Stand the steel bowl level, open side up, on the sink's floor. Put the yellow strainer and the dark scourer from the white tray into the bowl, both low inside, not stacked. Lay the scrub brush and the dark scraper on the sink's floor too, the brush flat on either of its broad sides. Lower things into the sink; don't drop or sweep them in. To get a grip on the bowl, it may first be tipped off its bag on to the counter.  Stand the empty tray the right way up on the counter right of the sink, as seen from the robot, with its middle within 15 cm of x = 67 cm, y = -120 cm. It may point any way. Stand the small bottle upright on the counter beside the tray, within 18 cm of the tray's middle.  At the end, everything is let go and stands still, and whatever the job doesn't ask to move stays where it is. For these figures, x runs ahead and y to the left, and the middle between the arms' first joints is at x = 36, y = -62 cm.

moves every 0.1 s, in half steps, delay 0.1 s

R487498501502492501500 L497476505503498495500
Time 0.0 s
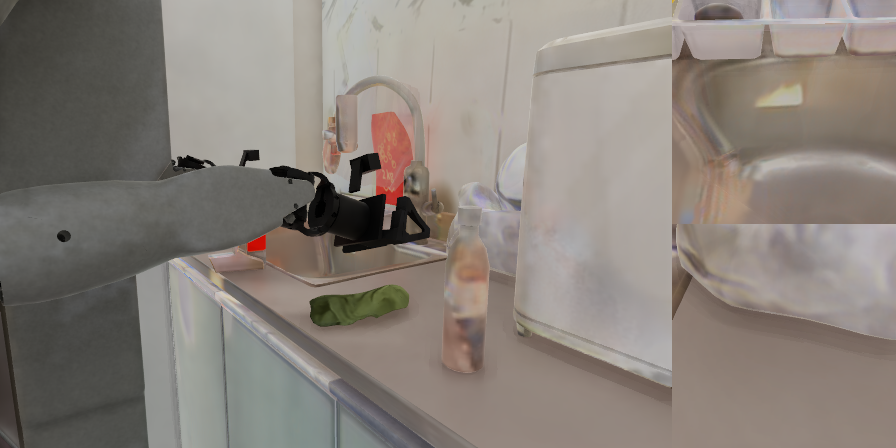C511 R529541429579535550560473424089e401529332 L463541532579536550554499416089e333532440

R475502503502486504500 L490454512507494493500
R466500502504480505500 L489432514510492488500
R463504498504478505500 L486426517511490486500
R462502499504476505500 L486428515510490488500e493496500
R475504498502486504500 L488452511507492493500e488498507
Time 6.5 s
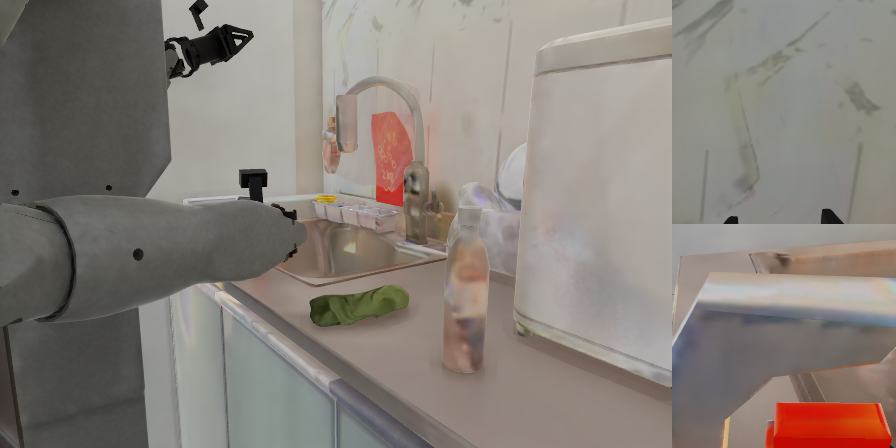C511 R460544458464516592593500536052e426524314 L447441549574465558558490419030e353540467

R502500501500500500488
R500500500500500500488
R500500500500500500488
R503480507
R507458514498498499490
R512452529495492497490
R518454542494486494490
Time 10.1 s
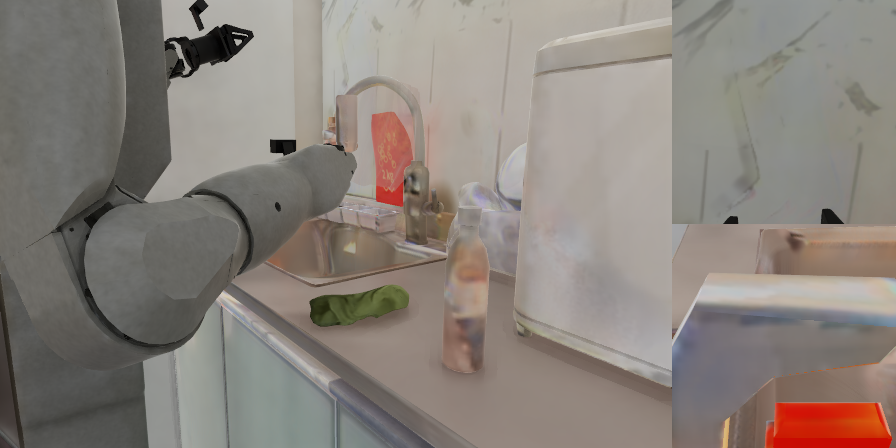C511 R470536479446539575581500558052e458532339 L447441549574465558558490419030e353540467

R530510546490490489490
R519522548486486489490
R515522543488490490490
R520496527497498493490
R516510530493496488490
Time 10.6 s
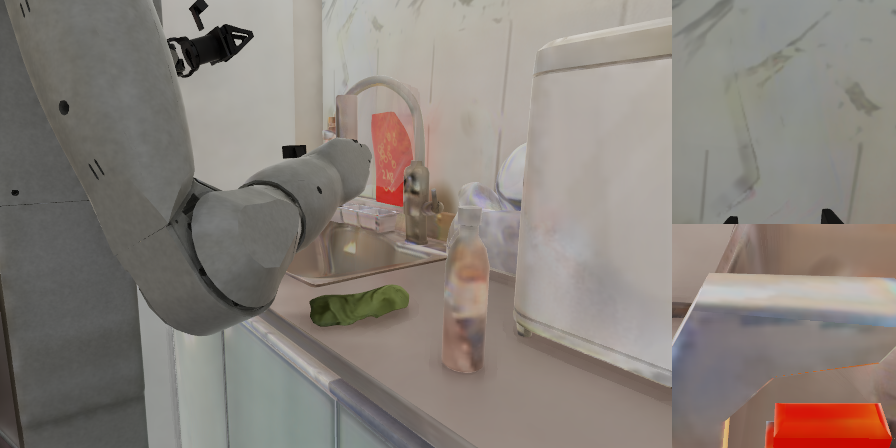C511 R474540490444549566576499565052e470531353 L447441549574465558558490419030e353540467

R505542544482490484490
R509536541485492486490
R506524547490496486490
R499538545486496484490
R498540532487496487490
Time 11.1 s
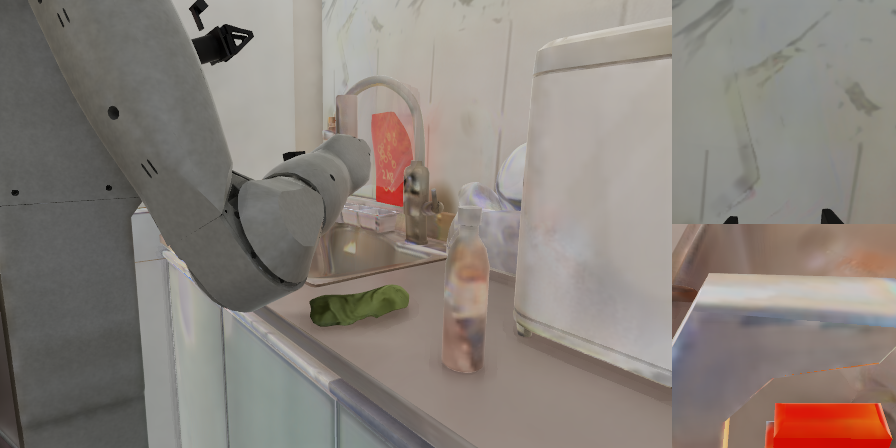C511 R476548498447562557572498569052e477530363 L447441549574465558558490419030e353540467

R492534535489494488490
R489542538486494484490
R502536534491498485490
R490532537492498487490
R487546539486496484490
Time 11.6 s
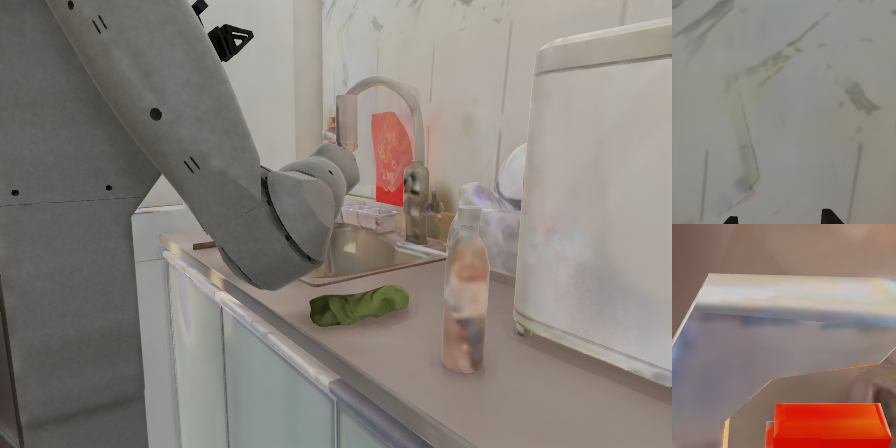C511 R473559505452574547568499573052e480529374 L447441549574465558558490419030e353540467

R496542536488496485490
R489534538488496485490
R490542541486496481490
R500534536488498485490
R493534536488494485490
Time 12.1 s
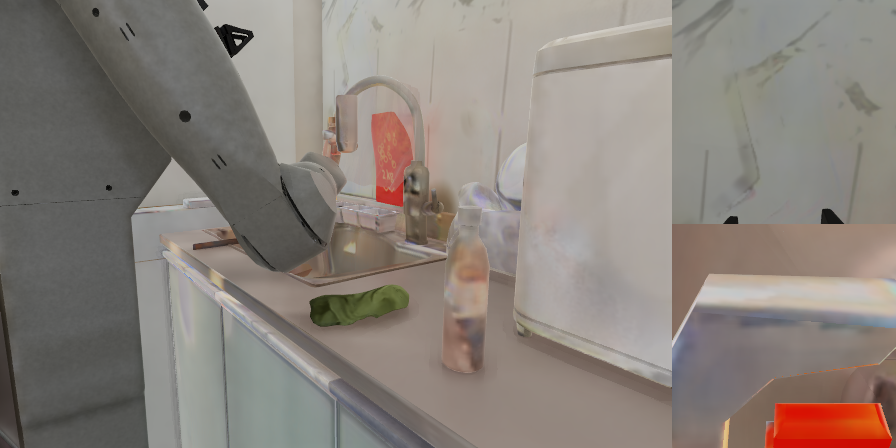C511 R470571513461585535566499575052e481527386 L447441549574465558558490419030e353540467

R489548536484492480490
R498554539480492473490
R491544539481490474490
R494536534482490472490
R499534531484490470490
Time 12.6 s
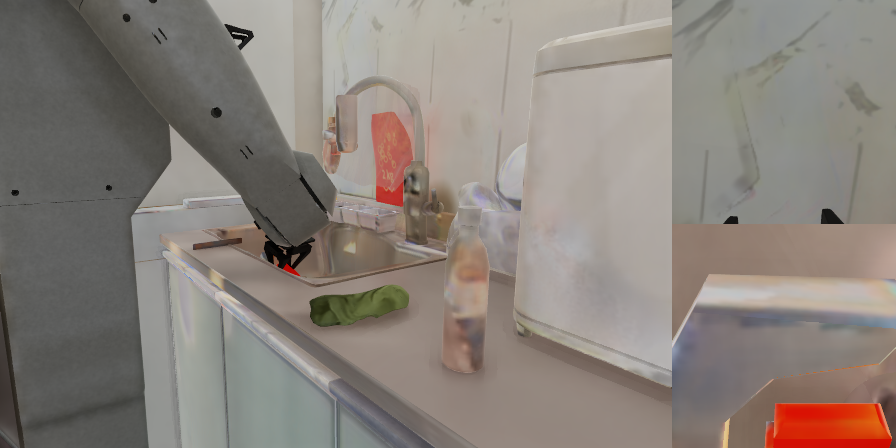C511 R467584520476595519560500580052e481524401 L447441549574465558558490419030e353540467

R502534523482490472490
R506534520482490472490
R504532519482488469490
R501532520482488469490
R500526519485490476490
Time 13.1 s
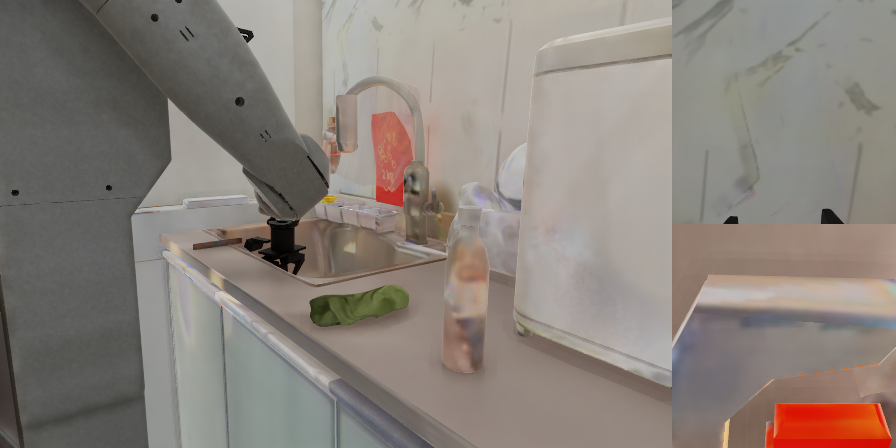C511 R467594523499600501551500586052e479519417 L447441549574465558558490419030e353540467

R500522519490492482490
R501520510495496490490e471502522
R504518505e474508507
R500512500500500500523
R498510496500500500523
